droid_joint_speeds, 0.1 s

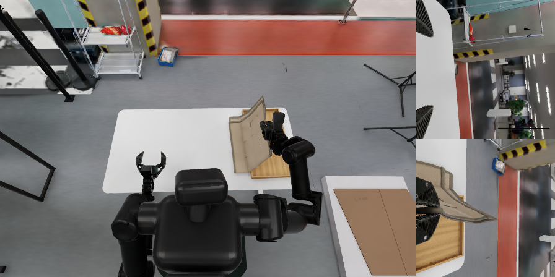R joints -12 -39 -12 -122 -71 69 -30, 557 -336 259, 84 5 -54, 5 -100 -1, 9. L joints 34 2 7 -126 -1 3 -2, 428 283 162, 99 6 -11, 5 -99 -9, 93. Camera -130 -25 1280, 49 0 -87, 1 -100 1

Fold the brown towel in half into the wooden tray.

[0.13, -0.23, -0.13, 0.15, 0.14, -0.15, 0.48, 1.00, 0.00, 0.00, 0.00, 0.00, 0.00, 0.00, 0.00, 0.00]
